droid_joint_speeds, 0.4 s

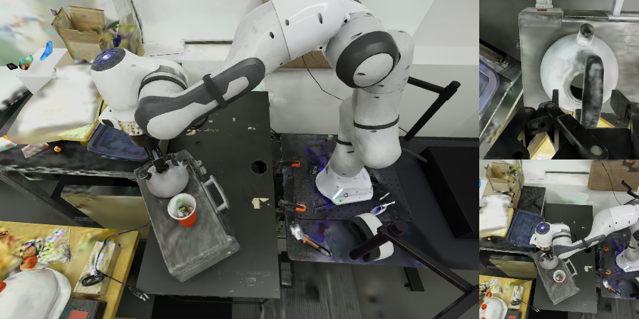R joints 8 14 0 -98 -1 113 -23, 626 92 336, 0 0 -100, -51 86 0, 64. Camera 369 496 950, 2 -56 -83, -100 -3 0

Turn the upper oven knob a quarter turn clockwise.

[-0.02, -0.06, 0.00, 0.10, 0.05, -0.16, 0.01, 0.32]
